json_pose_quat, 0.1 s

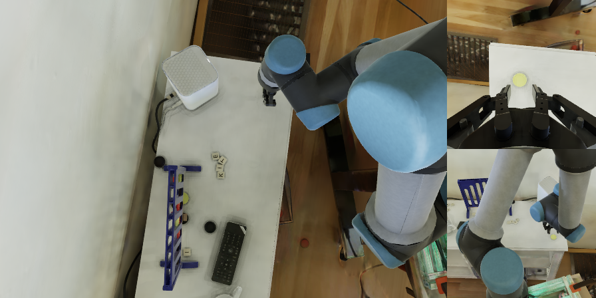R 280 -317 51, 1 0 -100, 22 98 0, 40. Camera 440 -107 1088, -1 -6 -100, -98 18 0
{"arm": {"position": [0.280, -0.317, 0.051], "rotation": [0.007, 0.109, 0.994, -0.001], "gripper": 0.040}}

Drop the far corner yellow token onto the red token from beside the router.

{"arm": {"position": [0.277, -0.321, 0.045], "rotation": [0.002, 0.108, 0.994, -0.002]}}
